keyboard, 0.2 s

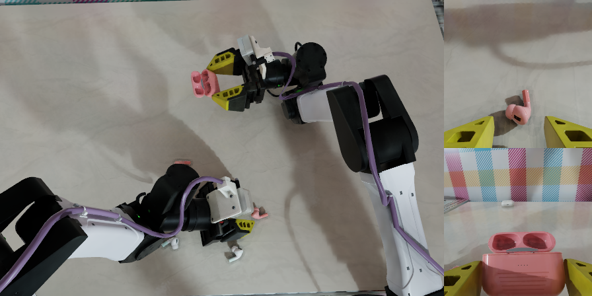R -23 695 459, -98 -5 -19, -20 2 98, 60. L 36 770 218, 85 49 16, 19 -1 -98, 37. Camera 795, -1 91 42, 100 1 0

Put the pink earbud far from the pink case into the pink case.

R> x14 L> d3 f3 w1
